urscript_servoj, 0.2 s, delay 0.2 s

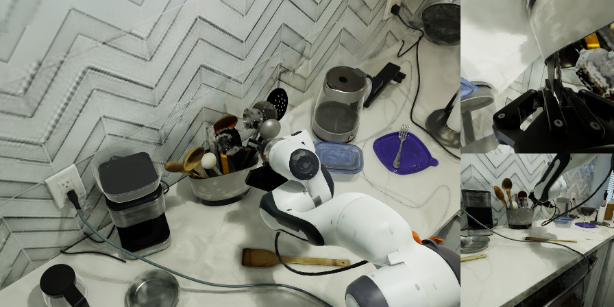R joints -4 17 -8 -109 -14 177 49, 781 -134 176, 73 -20 -65, 55 74 39, 11. Camera 29 422 1229, 56 -33 -76, -51 -86 0
servoj([-0.0672, 0.3052, -0.1332, -1.9019, -0.2484, 3.0901, 0.8609])
rq_move(223)

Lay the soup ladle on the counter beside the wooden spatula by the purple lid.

servoj([0.1952, 0.1936, -0.4145, -1.8685, -0.5734, 2.9699, 1.0961])
rq_move(255)
